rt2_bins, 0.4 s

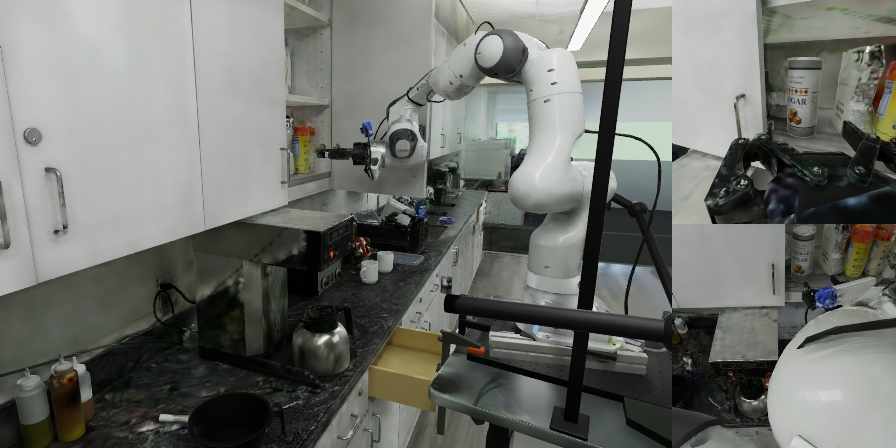R 733 -120 614, 89 45 1, 45 -89 1, 88. Camera -89 1089 699, 52 -83 -22, -85 -53 0

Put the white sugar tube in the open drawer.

0 137 132 129 127 127 130 0
